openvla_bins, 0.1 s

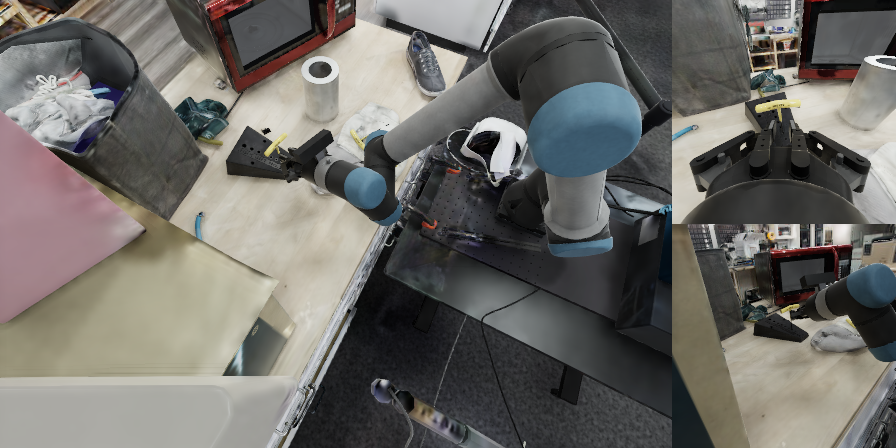R -118 -173 843, -64 -37 68, 71 -63 31, 22. Camera 798, 0 -40 -92

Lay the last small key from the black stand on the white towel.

126 128 129 130 130 127 66
